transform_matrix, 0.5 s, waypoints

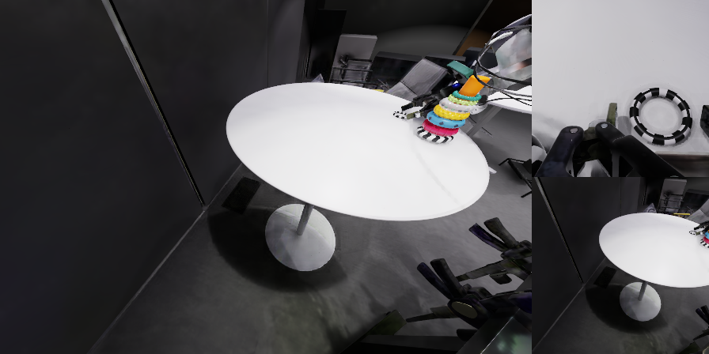R 709 -322 18, 54 60 -59, 74 -67 -1, 78. Camera 351 492 328, 62 -30 -73, -43 -90 1
matrix: 0.402 0.743 0.535 0.709 0.433 -0.670 0.603 -0.322 0.806 -0.011 -0.591 0.018; gripper: 0.078

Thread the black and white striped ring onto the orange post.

matrix: 0.388 0.738 0.552 0.718 0.422 -0.675 0.605 -0.321 0.819 -0.002 -0.574 0.011
